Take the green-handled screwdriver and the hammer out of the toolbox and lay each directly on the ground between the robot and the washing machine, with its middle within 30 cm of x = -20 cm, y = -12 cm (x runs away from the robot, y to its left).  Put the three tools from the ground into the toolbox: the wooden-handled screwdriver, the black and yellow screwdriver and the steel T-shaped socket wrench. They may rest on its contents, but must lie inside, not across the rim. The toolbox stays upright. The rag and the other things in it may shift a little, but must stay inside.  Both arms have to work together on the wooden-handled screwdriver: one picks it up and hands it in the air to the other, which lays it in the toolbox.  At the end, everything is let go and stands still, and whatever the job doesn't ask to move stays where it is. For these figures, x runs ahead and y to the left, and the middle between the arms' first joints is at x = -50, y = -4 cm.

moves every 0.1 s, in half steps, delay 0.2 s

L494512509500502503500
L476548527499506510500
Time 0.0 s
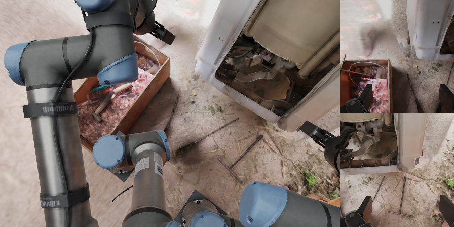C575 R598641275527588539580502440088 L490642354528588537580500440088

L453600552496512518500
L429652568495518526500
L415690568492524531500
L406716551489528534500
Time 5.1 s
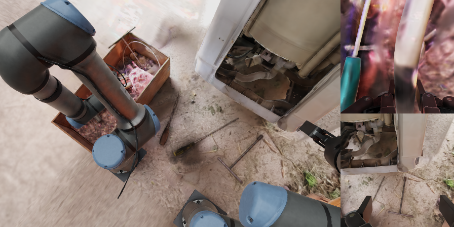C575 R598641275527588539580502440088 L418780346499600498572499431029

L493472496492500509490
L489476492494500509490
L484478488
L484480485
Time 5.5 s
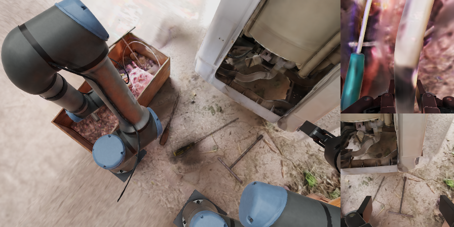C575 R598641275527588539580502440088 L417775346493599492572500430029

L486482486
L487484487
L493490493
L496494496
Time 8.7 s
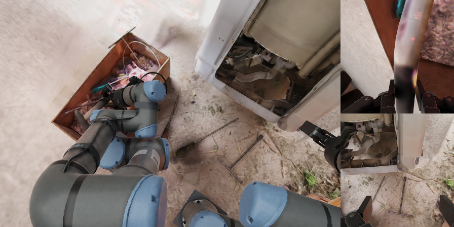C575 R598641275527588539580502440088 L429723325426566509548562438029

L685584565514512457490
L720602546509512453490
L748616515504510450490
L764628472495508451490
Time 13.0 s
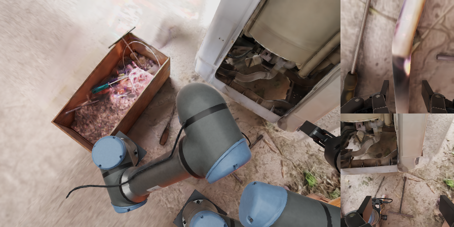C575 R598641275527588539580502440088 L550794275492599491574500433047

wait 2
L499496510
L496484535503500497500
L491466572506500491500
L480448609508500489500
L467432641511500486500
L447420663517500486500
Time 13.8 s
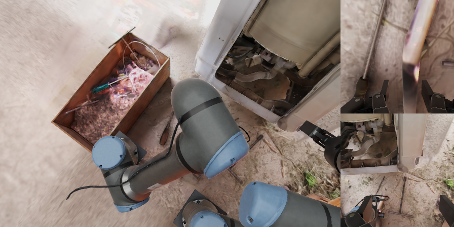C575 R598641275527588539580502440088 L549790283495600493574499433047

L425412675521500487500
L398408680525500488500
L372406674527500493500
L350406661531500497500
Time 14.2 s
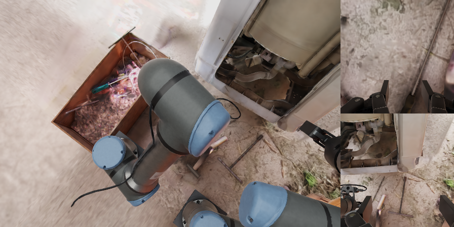C575 R598641275527588539580502440088 L538776312503600504574500433047

L334406640531498502500
L323412613531498508500
L322418589528496514500
L328428562526496517500
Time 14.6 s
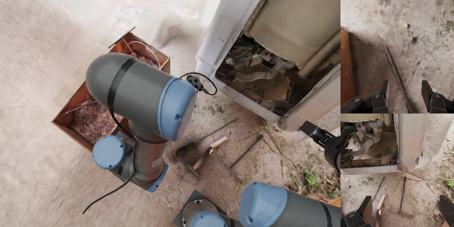C575 R598641275527588539580502440088 L511759341505597522575512434047

L341436541521496518500
L362448522519496518500
L386458512513496518500
L415470501509496514500
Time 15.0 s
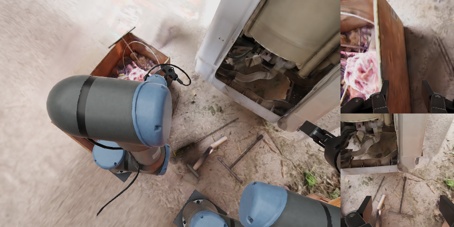C575 R598641275527588539580502440087 L480746352494593537574529439047

L448480499506498508500
L477492498
L494498500
hold
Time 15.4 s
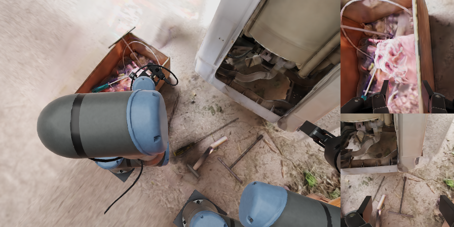C575 R598641275527588539580502440087 L466740352486590542572538443047

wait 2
L493504504499500501500
L472512515497502506500
L441524532492504511500
L409536542488508516500
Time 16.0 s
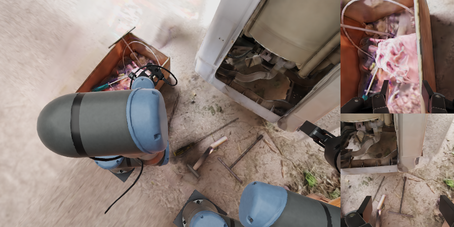C575 R598641275527588539580502440087 L465741353486589542572539443047

L383548546486510517500
L363560537483512517500
L355570526480512517500
L355574515479512516500
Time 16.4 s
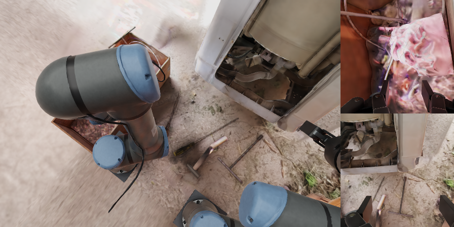C575 R598641275527588539580502440087 L448748360479591536565541436047

L364574499482512513500
L381568490485510510500
L409556484487508507500
L443536490490504504500
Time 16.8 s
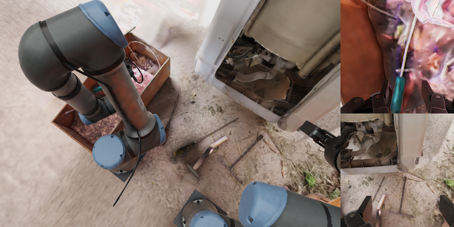C575 R598641275527588539580502440087 L422761362473592527556538427047

L476514493
L493502499
hold
hold
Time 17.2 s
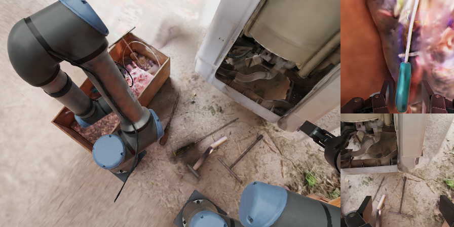C575 R598641275527588539580502440087 L412767360471593523553536423047

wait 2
L496508501
L494516503
L493524504
L493526504501502499500
L492526506
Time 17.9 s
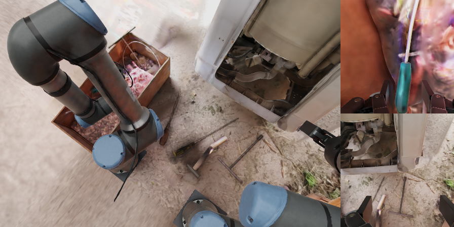C575 R598641275527588539580502440087 L412769361471593523553536423047

L492524506
L494520506
L494520506
L496518504
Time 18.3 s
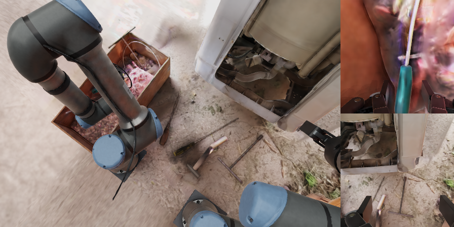C575 R598641275527588539580502440087 L410773362472593524553536423047

L496516504
L499508501500500500460
L499502501501500501460
L500498500501500501460
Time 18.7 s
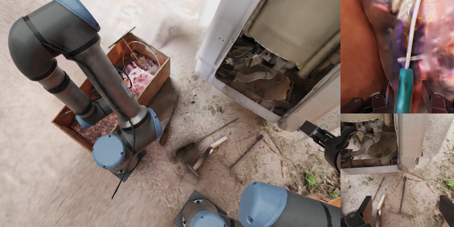C575 R598641275527588539580502440087 L409776362472593524553536423046

L500498500500500500472
L501492499496500504479
L503484497493500510479
L500476494492498511479
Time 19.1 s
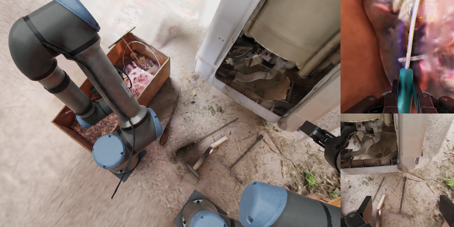C575 R598641275527588539580502440087 L409776362471593524553536423022

L497474492492494511490
L490474490496490507490
L489478489497488506490
L487482487499486501490
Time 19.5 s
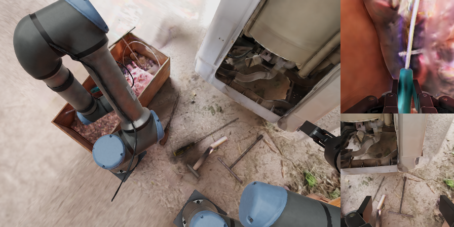C575 R598641275527588539580502440087 L409772361464592518552536422022

L488484486499488501490
L493490493500492500490
L497496497
hold
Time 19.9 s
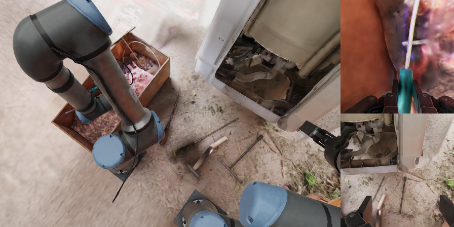C575 R598641275527588539580502440087 L407769359462591514557536426022

hold
hold
L504490507501500501490
L516468521506496503490
L536436540513492504490
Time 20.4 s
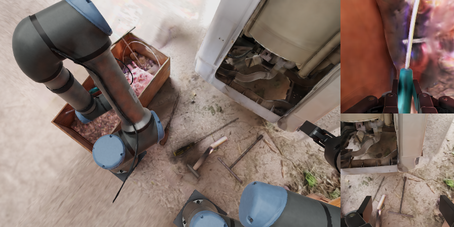C575 R598641275527588539580502440087 L407768359462591514558536427022

L555406556520486505490
L572384558524486504490
L580376550525484502490
L581382537524486501490
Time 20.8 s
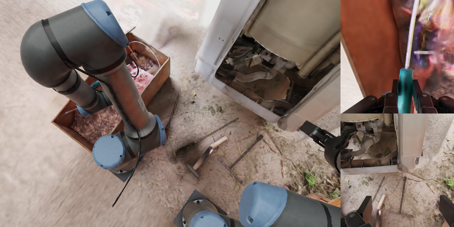C575 R598641275527588539580502440087 L414756366459589519561543433022

L571402524521488501490
L548434513514494500490
L521470504507498498490
L504492501
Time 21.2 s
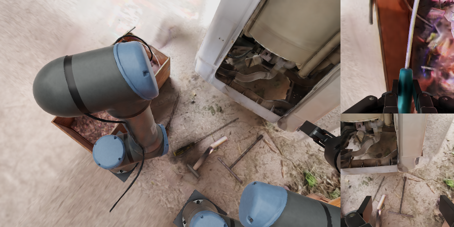C575 R598641275527588539580502440087 L428736372456585528566552446022

hold
hold
hold
L517504497499504501490
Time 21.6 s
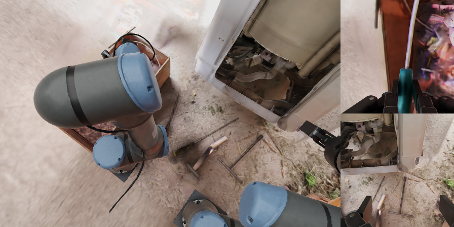C575 R598641275527588539580502440087 L429734373456585530566553447022

L559514485496514501490
L617528466492530503490
L662538440490544504490
L681542414489554506490
L677542390489558506490
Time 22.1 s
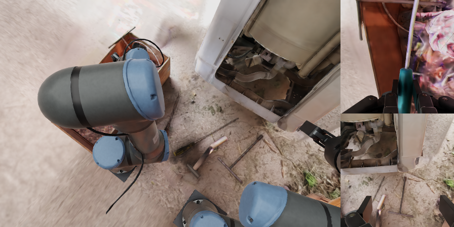C575 R598641275527588539580502440087 L443737369459585532559552438022

L658538377487558507490
L627532378489552509490
L589524397493542507490
L550516431496528504490
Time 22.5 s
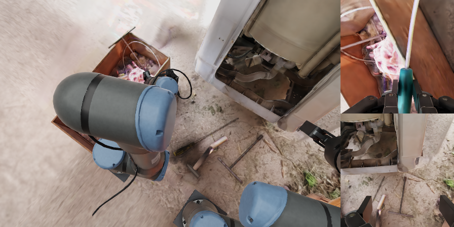C575 R598641275527588539580502440087 L474744349468586539530548418022

L519506469499512501490
L506502491
hold
hold
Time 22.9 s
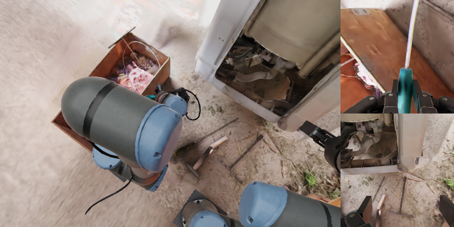C575 R598641275527588539580502440087 L483746338473587542515547413022

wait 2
L510510501497500500490
L542538502490500493490
L585578502479500488490
L621618490469498481490
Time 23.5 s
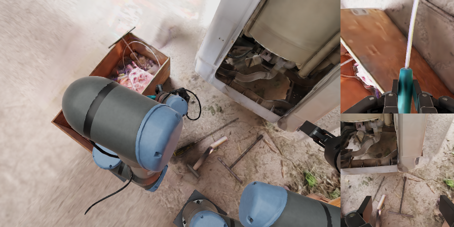C575 R598641275527588539580502440087 L484747338473587541516546412022

L642648471462496482490
L645666446457494484490
L635672427456492488490
L610660415460490492490
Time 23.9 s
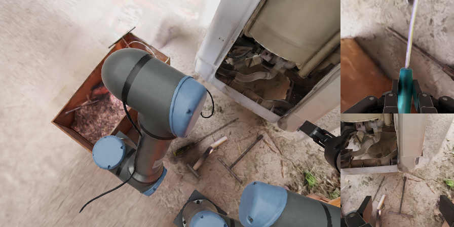C575 R598641275527588539580502440087 L506769335482596522521526406022

L582630421467490496490
L547584443479492499490
L519538474490496502490
L504510493
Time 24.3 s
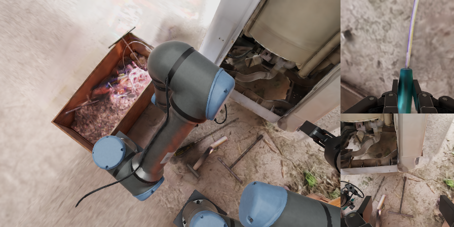C575 R598641275527588539580502440087 L525796322486599498527502404022

hold
hold
hold
L501508499
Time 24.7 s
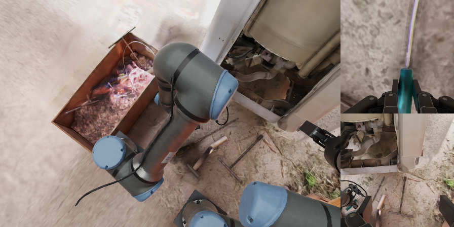C575 R598641275527588539580502440087 L527799319486599496528500404022

L501518499
L500526497
L499526499
L499518499
L500512500
L500510500
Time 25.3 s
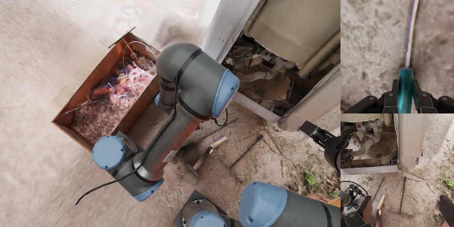C575 R598641275527588539580502440087 L527803319486599496528500404022

L500508500499500499518
L500504500499500499518
L501502501499500499518
L500502500500500500509
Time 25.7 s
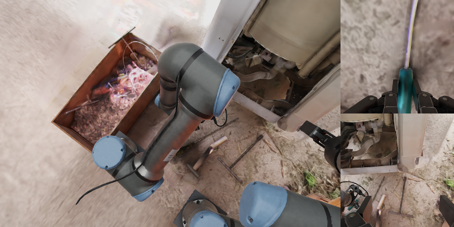C575 R598641275527588539580502440087 L527805319486599495528499404026

L500494500
L501486501
L503478500
L504476501
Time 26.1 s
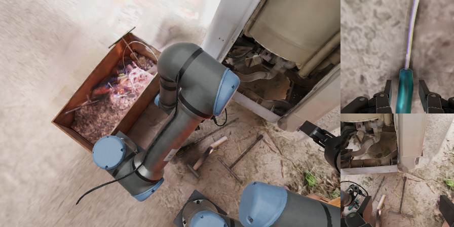C575 R598641275527588539580502440087 L527804319486599495528499404039

L503474500
L504474501
L504476501500500500495
L504478501500500500495
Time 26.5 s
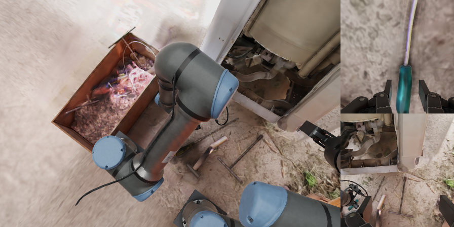C575 R598641275527588539580502440087 L528800319486599495528499404039

L501488501
L500494500
hold
hold
